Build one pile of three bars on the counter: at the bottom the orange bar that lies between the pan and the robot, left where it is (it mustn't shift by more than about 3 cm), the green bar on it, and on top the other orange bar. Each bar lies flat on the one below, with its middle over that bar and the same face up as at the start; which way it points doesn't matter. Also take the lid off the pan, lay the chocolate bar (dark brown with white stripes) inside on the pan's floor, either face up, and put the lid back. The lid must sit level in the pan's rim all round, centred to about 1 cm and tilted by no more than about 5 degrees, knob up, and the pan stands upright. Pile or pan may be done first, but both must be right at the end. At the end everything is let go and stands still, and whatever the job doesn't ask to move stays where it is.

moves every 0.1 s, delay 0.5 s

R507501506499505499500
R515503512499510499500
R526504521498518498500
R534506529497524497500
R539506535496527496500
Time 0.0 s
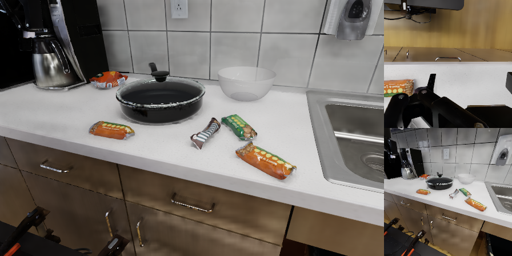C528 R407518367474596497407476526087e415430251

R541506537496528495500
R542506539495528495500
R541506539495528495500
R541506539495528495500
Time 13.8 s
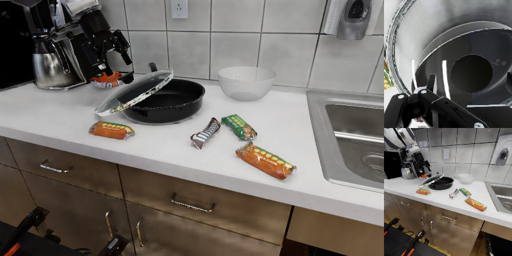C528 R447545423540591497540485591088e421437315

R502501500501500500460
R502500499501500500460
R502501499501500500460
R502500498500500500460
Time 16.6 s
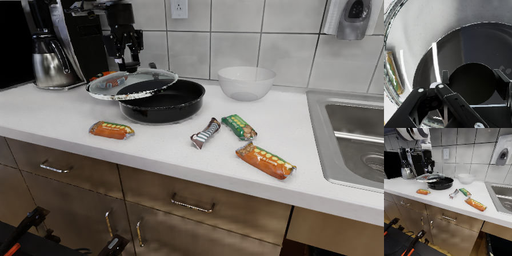C528 R453542422505600500545498589059e428436311

R497494502
hold
R500502499
R501503499
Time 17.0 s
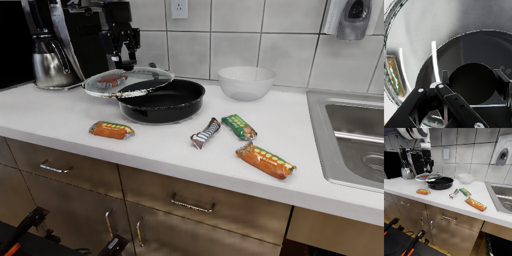C528 R450540423502600500544499590059e428436311

R501503500
R501503500
R501503500
R500503500
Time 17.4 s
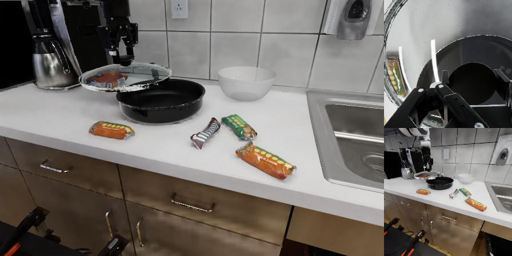C528 R448537424500600500543500590059e428436311

R500503500
R500502500
hold
hold
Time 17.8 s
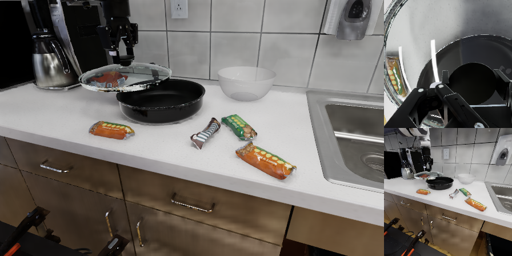C528 R448537424500600500543500590059e428436311

hold
hold
R491500500
R483500499
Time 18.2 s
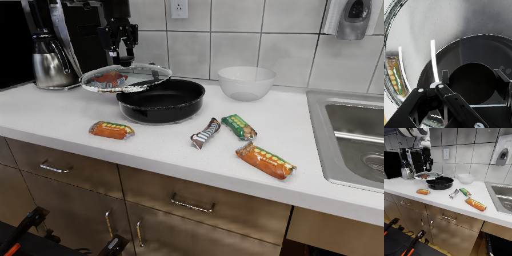C528 R448538423500600500543500590059e428436311

R469499498
R458498497
R458496496
R455495494501502499490
R456494493
R455494492501502498490
R468494493501502498490
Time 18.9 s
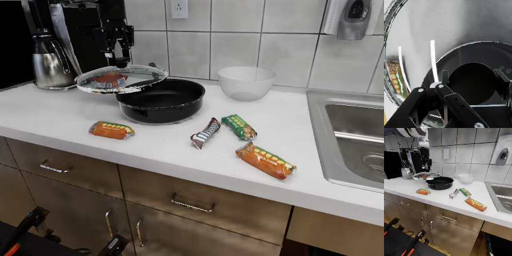C528 R443539423500600499542501591059e427436311

R468495493501502498490
R466495493502502498490
R461496493502502498490
R470496494502502497490
